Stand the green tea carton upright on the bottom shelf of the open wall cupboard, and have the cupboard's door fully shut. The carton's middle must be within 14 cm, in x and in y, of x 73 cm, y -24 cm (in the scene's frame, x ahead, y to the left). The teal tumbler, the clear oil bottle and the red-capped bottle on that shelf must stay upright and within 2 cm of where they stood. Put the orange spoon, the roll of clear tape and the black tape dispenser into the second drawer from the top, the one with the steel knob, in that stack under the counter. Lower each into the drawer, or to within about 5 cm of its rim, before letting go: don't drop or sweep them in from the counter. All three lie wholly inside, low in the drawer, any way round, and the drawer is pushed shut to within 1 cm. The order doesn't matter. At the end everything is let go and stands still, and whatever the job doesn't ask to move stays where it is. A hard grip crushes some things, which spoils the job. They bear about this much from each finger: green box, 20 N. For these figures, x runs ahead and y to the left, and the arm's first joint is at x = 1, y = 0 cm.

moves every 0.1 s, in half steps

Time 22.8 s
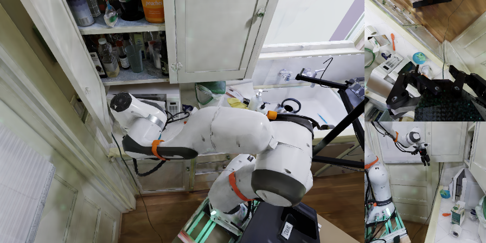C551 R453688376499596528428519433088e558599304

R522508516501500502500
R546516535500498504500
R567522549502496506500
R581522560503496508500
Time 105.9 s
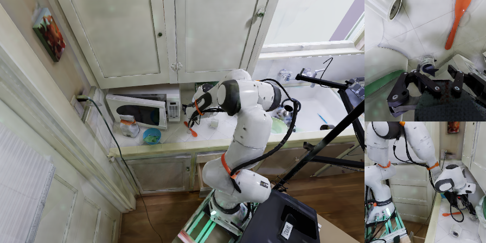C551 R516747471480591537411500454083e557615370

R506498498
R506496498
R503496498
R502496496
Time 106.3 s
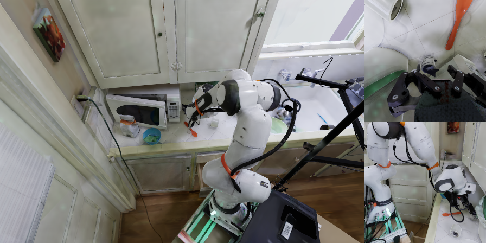C551 R517747471481591538411500454083e557615370

R501496497
R502496496
R497508509508508505506
R491522523514514507506
R484536531519518511506
R477548531519518514500
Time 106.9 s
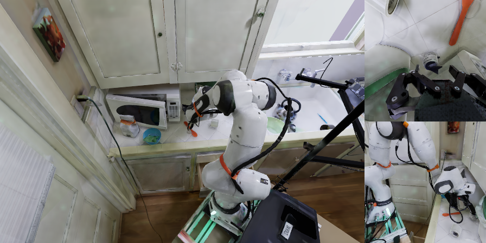C551 R516747475481587546409502459089e553617372

R476552532516514514500
R480550532515512512500
R485540529511508510500
R488534529510506508500
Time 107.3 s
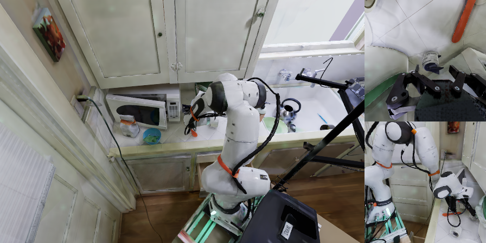C551 R514752478480582554407501464089e549621377

R488532529509504506500
R490530528507502507500
R490528521506502506500
R490528521506500506500
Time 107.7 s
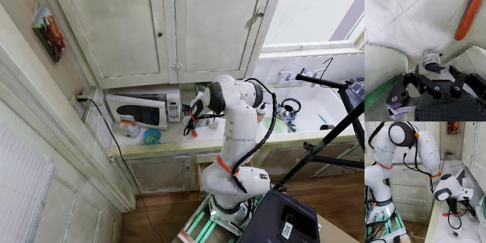C551 R513753481479579557406501465089e548625380

R490528521506500506500
R488528522506500506500
R490530521506500506500
R492528517
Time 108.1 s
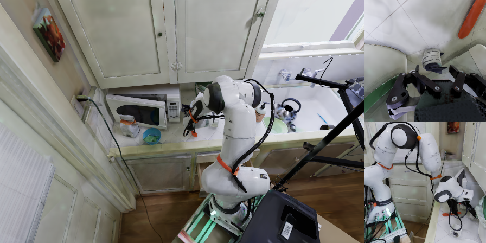C551 R512755483478577560406500465089e548627382

R493524512
R494522509
R495518508
R494518506
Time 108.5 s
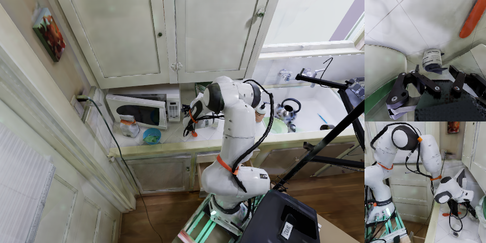C551 R512755484477577560406500465089e548628383

R494518506
R496516505
R495512503
R497506502
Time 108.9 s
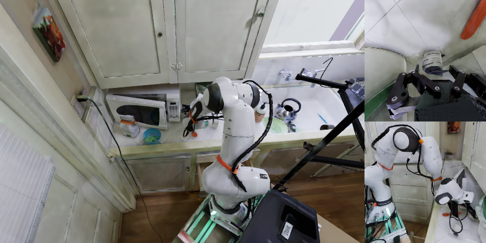C551 R512758484477576560406499466089e548630385

hold
hold
R497496499
R498496497
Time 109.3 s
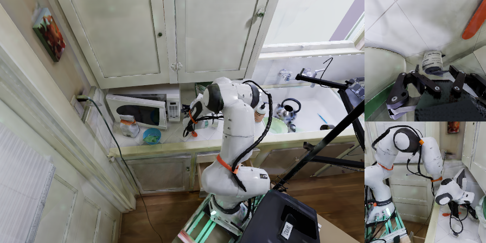C551 R512758485477576560406499465089e548631385

R498498497
R500498496
hold
hold
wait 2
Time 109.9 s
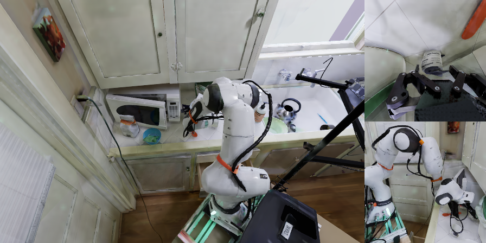C551 R511758485477576560406499465089e548631385

R502498496499500498460
R502498496499500498460
R502498496499500498460
R502498496499500498460
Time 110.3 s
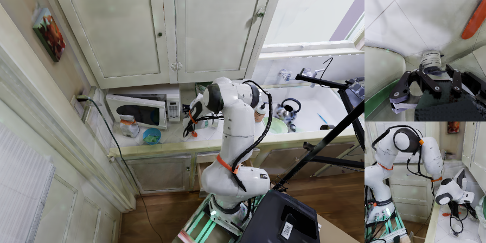C551 R511758485477576560406499465072e548631385

R502498496499500498460
R502498496499500498460
R502498496499500498460
hold
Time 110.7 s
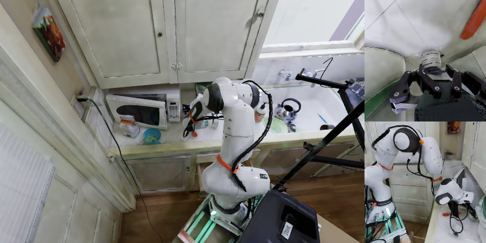C551 R511758485477576560406499465072e548630385

hold
hold
hold
hold
